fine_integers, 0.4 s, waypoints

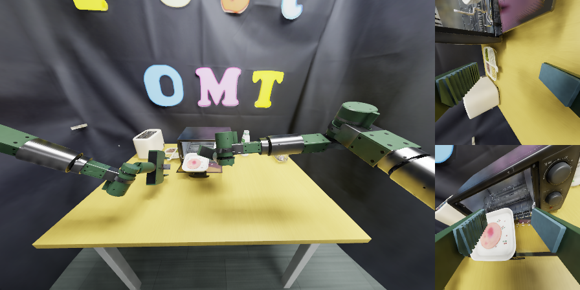R 687 34 169, 89 21 -41, 4 -92 -39, 62. L 690 289 79, 82 -1 -57, -57 0 -82, 85. Base. Camera 129 1 491, 90 0 -44, 0 -100 0
68725,3376,16914,-23606,2502,-14538,6205,69049,28942,7905,-16429,16489,-8621,8523,0,0,0

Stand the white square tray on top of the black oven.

69794,3255,14893,-23468,2255,-14599,7781,69049,28942,7905,-16442,16479,-8618,8515,-5,0,2
